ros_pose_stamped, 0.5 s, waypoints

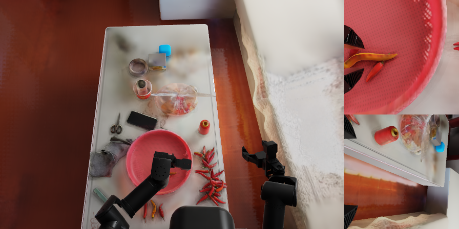R 480 -328 213, 79 23 -57, 27 -96 -1, 94. L 399 99 59, 0 3 -100, -99 15 0, 31. Camera 68 58 1440, 43 -1 -90, -3 -100 -1
right_pose: {position: {x: 0.4803, y: -0.3283, z: 0.2128}, orientation: {x: -0.877, y: -0.116, z: -0.461, w: 0.068}}
right_gripper: {position: 0.0944}
left_pose: {position: {x: 0.3988, y: 0.0994, z: 0.0590}, orientation: {x: -0.654, y: 0.757, z: 0.013, w: 0.012}}
left_gripper: {position: 0.0312}

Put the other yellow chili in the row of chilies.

left_pose: {position: {x: 0.4002, y: 0.1015, z: 0.0349}, orientation: {x: -0.651, y: 0.759, z: 0.000, w: -0.001}}
left_gripper: {position: 0.0254}
